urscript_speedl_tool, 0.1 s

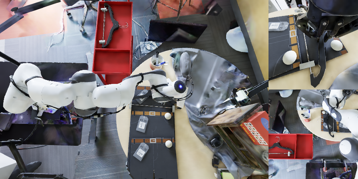R 205 1165 232, -8 100 2, 32 1 95, 24. Camera 1197, 0 97 24, 100 0 0

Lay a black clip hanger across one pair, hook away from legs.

speedl(in_tool([0.004, -0.001, -0.002, 0.00, 0.00, 0.00]), a=5)
rq_move(255)
